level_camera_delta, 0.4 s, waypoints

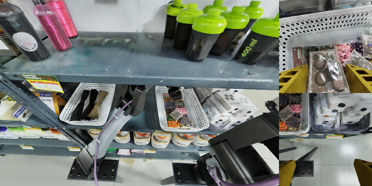R 428 363 150, 2 89 46, 100 -1 -1, 93. L 249 494 432, 60 79 -14, -16 -4 -99, 58. Camera 584, 0 74 67, 100 0 0

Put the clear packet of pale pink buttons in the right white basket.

R500500500500500500500 L504548517505491509510
